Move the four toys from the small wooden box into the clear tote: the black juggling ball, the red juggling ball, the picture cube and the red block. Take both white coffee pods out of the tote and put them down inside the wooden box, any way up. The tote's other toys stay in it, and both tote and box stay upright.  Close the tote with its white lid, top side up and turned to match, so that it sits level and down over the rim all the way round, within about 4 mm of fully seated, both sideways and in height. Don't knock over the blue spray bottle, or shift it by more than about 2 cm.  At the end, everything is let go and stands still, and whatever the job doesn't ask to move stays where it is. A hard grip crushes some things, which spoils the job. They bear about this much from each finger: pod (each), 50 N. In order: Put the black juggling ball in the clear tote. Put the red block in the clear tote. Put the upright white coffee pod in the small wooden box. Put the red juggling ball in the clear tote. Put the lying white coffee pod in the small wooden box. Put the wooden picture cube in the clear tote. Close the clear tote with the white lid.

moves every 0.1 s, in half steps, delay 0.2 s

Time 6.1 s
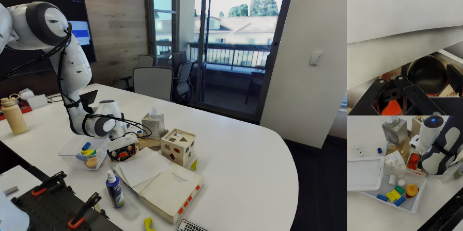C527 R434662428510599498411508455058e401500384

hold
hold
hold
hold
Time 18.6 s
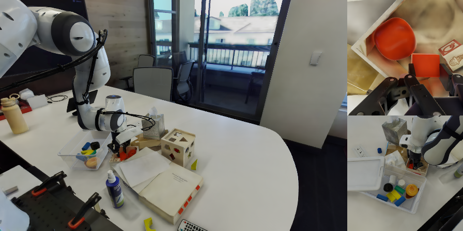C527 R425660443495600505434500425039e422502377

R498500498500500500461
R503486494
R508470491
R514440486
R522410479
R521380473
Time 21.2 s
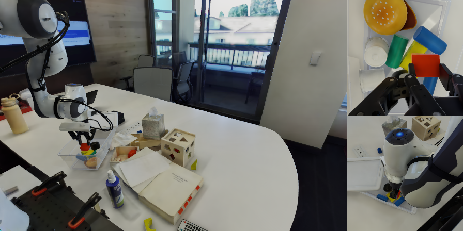C527 R374648449489599504401489491039e394492380

R497508508
R497500506
hold
hold
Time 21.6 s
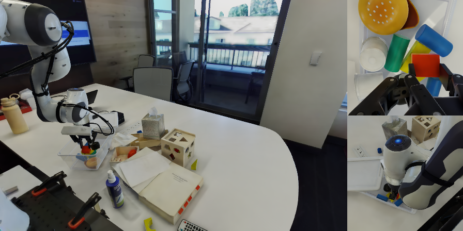C527 R373653450488599504401489491039e394496383

hold
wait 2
R500500498498500500514
R500500498498500500509
R500498498498500500509
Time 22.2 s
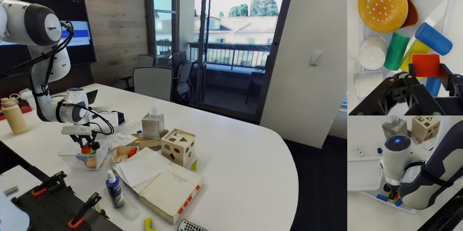C527 R373653451488599504401489491039e393496383

hold
R503482496
R505466497
R517448493500508500507
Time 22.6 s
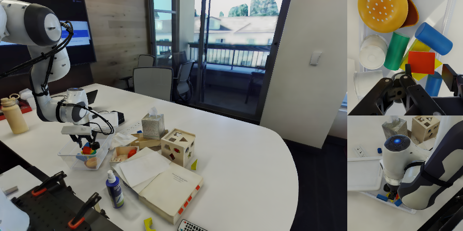C527 R373653451488599504401489491048e393496383

R529432487502518498507
R534440481503542494505
R535452473505562493500
R531466471508576491500
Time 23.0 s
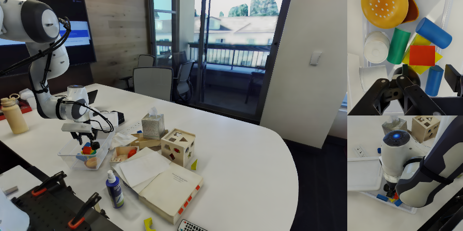C527 R375649452489599505401489497055e392494382

R525476472510582489500
R525482472510586489500
R529484472510586489500
R533484475512586490500
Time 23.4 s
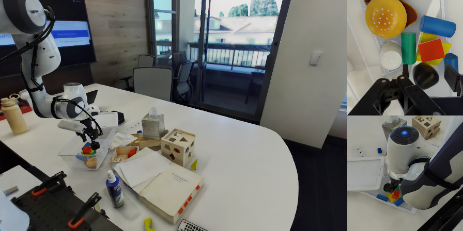C527 R380645451495599509404493528055e387489379

R535486475512588490500
R535488475512588490500
R532492477512588490500
R530498479510578489500
